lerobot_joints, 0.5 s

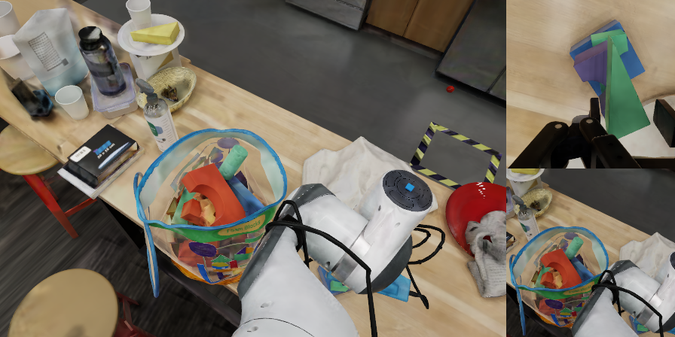R joints -18 -12 5 -139 6 130 -23, 467 -95 142, 7 3 -100, -12 99 2, 51. Camera 147 -10 882, 50 22 -83, 41 -91 0
{"j1.pos": -18.0, "j2.pos": -12.4, "j3.pos": 5.3, "j4.pos": -139.0, "j5.pos": 5.9, "j6.pos": 130.4, "j7.pos": -23.3, "grip.pos": 58}

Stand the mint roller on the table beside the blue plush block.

{"j1.pos": -16.9, "j2.pos": -21.0, "j3.pos": 8.2, "j4.pos": -131.4, "j5.pos": 7.6, "j6.pos": 117.1, "j7.pos": -13.4, "grip.pos": 58}
